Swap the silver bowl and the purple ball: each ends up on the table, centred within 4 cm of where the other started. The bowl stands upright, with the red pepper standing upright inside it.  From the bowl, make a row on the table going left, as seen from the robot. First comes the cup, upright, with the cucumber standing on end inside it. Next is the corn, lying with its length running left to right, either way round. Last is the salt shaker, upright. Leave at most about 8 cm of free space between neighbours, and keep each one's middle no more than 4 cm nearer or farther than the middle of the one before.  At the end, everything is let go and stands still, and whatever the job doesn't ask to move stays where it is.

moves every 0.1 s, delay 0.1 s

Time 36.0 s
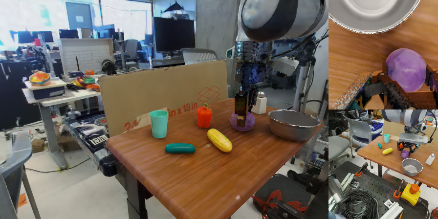C521 R558560376500600500443500418051e599414302

R499503501500500501460
R500495498500500500460
R501487496
R501474496
R502462495
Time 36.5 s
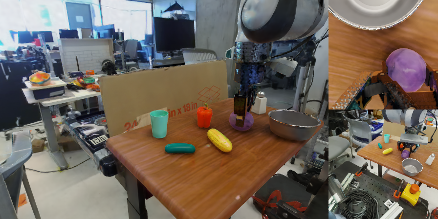C521 R557559377500600501443500418051e600414301

R502464494
R504469492
R505478490
R506485489
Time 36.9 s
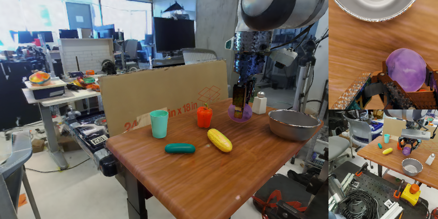C521 R556553378498600502443500418051e601412300

R507489489
R507490489
R506490490
R505491492
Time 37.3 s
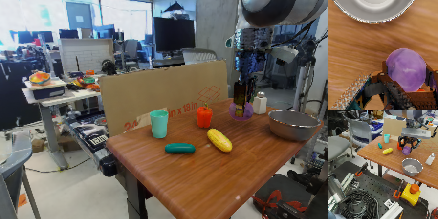C521 R557552377499600500443500418051e602411298

R504494495
R503497497
hold
R500502501
